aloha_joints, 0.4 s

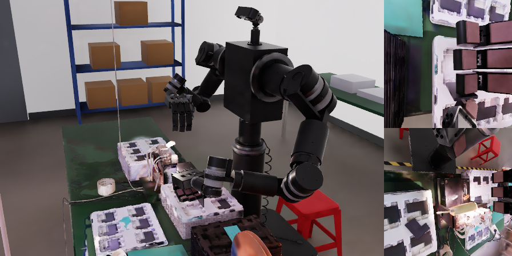R joints 108 -59 -93 -115 -65 -70 126, 266 -222 299, -67 63 -38, 74 61 -28, 94, tips -33 88 163, 17 185 206, 13 210 182, 14 230 153. L joints 45 56 124 74 62 74 69, 385 283 142, -79 -43 -43, -61 58 54, 0, tips -15 -100 157, -25 -91 114, -29 -107 88, -26 -124 63. Camera 906 1610 985, -32 -88 -34, -94 34 0
[0.789, 0.980, 2.161, 1.298, 1.084, 1.298, 1.200, 0.00, -0.015, -0.100, 0.157, -0.025, -0.091, 0.114, -0.029, -0.107, 0.088, -0.026, -0.124, 0.063, 1.889, -1.030, -1.620, -2.001, -1.138, -1.229, 2.205, 0.80, -0.033, 0.088, 0.163, 0.017, 0.185, 0.206, 0.013, 0.210, 0.182, 0.014, 0.230, 0.153]

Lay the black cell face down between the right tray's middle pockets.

[0.787, 0.976, 2.158, 1.315, 1.087, 1.294, 1.185, 0.00, -0.016, -0.100, 0.156, -0.025, -0.091, 0.115, -0.029, -0.107, 0.088, -0.026, -0.124, 0.063, 1.889, -1.031, -1.619, -2.001, -1.139, -1.230, 2.205, 0.80, -0.032, 0.088, 0.163, 0.018, 0.185, 0.206, 0.013, 0.210, 0.182, 0.014, 0.230, 0.153]
